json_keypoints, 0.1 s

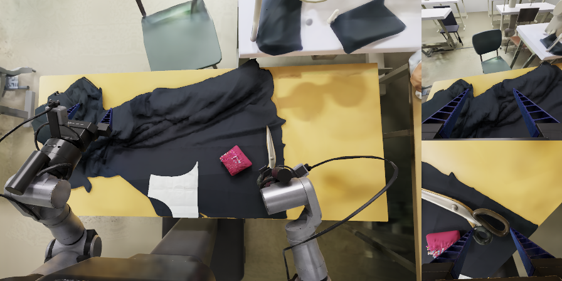R 208 -335 52, 5 -6 -100, -83 -56 -1, 84. L 444 220 269, 82 -12 -56, -14 -99 1, 103. Camera 299 -198 986, 7 9 -99, 1 -100 -9
{"right": {"points": [202.5, -327.6, 171.5, 251.6, -305.4, 52.3, 165.0, -363.6, 51.5]}, "left": {"points": [345.0, 234.4, 335.9, 435.3, 158.8, 270.0, 452.1, 281.0, 268.4]}}

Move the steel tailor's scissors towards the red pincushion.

{"right": {"points": [200.1, -320.6, 149.9, 231.6, -310.0, 30.2, 178.2, -344.9, 30.1]}}
